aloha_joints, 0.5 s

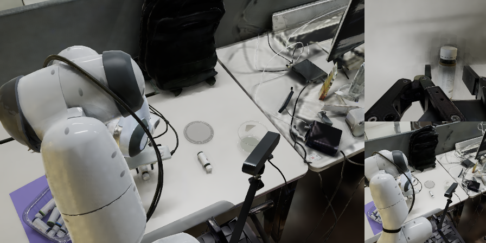R joints 2 32 -16 -134 28 161 -32, 466 -169 30, -2 -2 -100, 15 99 -2, 44. Camera -171 6 1002, 59 -30 -75, -44 -90 0
[0.032, 0.557, -0.286, -2.336, 0.486, 2.817, -0.552, 0.52]

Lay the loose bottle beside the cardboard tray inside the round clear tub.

[-0.013, 0.573, -0.242, -2.317, 0.522, 2.832, -0.591, 0.53]
